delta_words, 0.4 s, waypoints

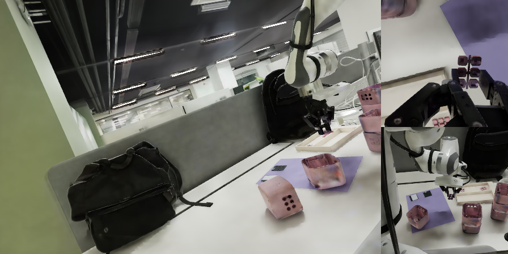R 508 277 800, 0 100 -1, -99 0 -13, 28. Camera 399, -3 7 100, 93 36 0

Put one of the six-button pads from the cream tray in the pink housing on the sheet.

R left 122 up 6 near 132 tipaway 1 cw 17 close 28
